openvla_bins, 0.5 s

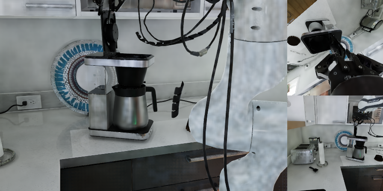R -145 -307 1028, -24 69 69, -91 -41 9, 35. Camera 464, 0 -97 -25

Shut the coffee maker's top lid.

171 145 123 139 116 176 103
